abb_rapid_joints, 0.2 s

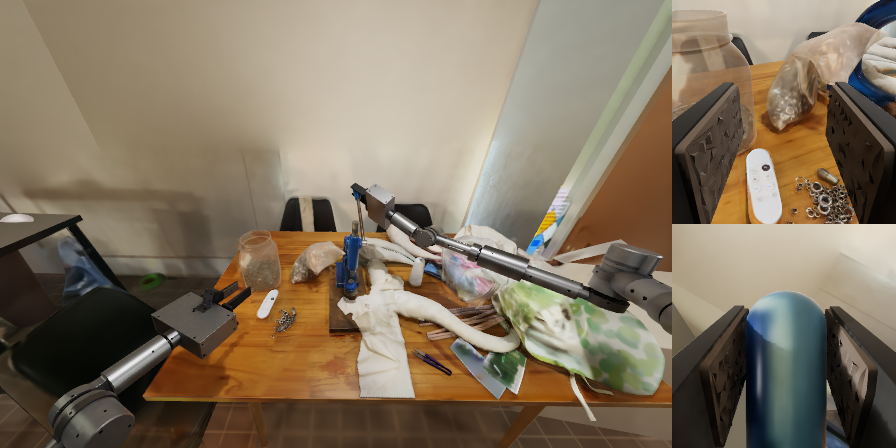R joints 158 -65 -143 -66 89 -16 52, 822 -73 347, 73 64 23, 45 -19 -87, 30. L joints 118 112 -63 -131 5 20 3, 479 252 197, 90 -41 -17, -41 -91 0, 36. Torso joints 170. Base. Camera 75 1 632, 87 0 -50, 0 -100 1
T_ROB_R: MoveAbsJ [157.8,-65.4,-143.1,-65.7,88.7,-16.5,52.0], vmax, fine, tool0;
T_ROB_R: g_MoveTo 30.1;
T_ROB_L: MoveAbsJ [117.9,111.5,-63.3,-130.8,5.1,20.4,3.0], vmax, fine, tool0;
T_ROB_L: g_MoveTo 35.8;
Set_torso [170.1];
Set_base [0.0,0.0,0.0];

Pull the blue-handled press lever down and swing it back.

T_ROB_R: MoveAbsJ [156.4,-66.2,-141.2,-66.4,84.6,-20.8,49.2], vmax, fine, tool0;
T_ROB_R: g_MoveTo 26.3;
T_ROB_L: g_MoveTo 34.2;
